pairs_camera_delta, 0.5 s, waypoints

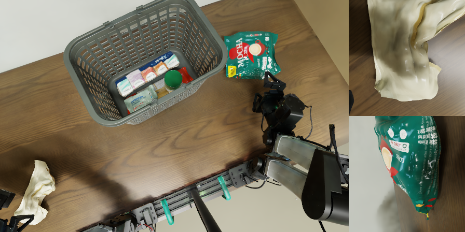R 335 -115 722, -3 -81 59, 0 59 81, 104. L -515 315 607, 4 7 100, 96 28 -6, 105. Camera 776, 1 -21 -98

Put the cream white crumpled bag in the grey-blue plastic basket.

R: position x=+0 y=+0 z=+0 grip=+1 | L: position x=+4 y=-1 z=+24 rotation rx=-0.1 ry=+1.9 rz=-0.7 grip=+1
